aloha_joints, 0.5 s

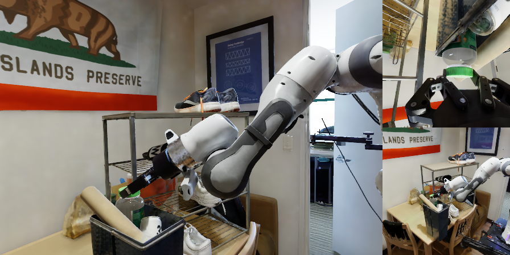R joints 24 11 2 -128 -2 195 1, 650 327 403, 74 38 -56, -45 89 0, 59. Camera 138 710 606, 60 -80 -4, -80 -60 -2
[0.425, 0.197, 0.035, -2.227, -0.039, 3.407, 0.011, 0.67]

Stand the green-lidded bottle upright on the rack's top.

[0.383, 0.126, 0.074, -2.211, -0.060, 3.321, 0.029, 0.21]
